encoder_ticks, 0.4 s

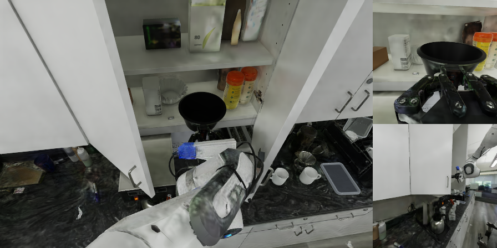R joints -55 -14 41 -139 141 135 35, 637 -77 649, 98 18 -7, 19 -98 3, 27. Camera 153 -60 1166, 70 6 -72, 9 -100 0
1421,1885,2514,464,3654,3581,2442,27

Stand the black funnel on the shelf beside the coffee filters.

1421,1890,2516,479,3668,3616,2455,0
